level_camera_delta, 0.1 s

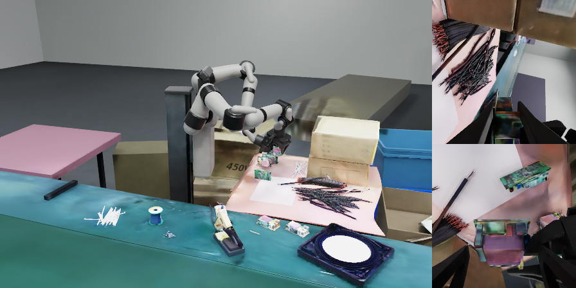R 301 674 1773, 2 95 31, -69 -22 69, 66. L 321 697 1825, 85 25 -46, 28 -96 0, 22. Base. Camera 863, 0 34 94, 100 0 0

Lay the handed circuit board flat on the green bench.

R499505500499500501502 L500500500500500500485 B500500500
